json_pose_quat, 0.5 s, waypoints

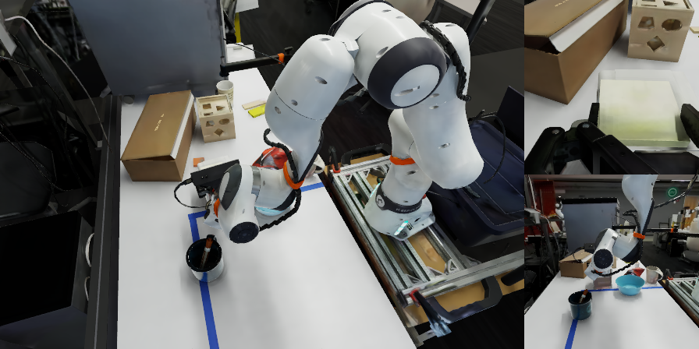R 510 -257 155, 9 -91 -40, -100 -10 0, 77. Camera 529 366 871, -18 -62 -76, -96 28 0
{"arm": {"position": [0.510, -0.257, 0.155], "rotation": [0.368, 0.621, -0.562, 0.404], "gripper": 0.077}}

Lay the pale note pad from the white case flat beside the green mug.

{"arm": {"position": [0.487, -0.194, 0.190], "rotation": [0.368, 0.622, -0.562, 0.403], "gripper": 0.038}}
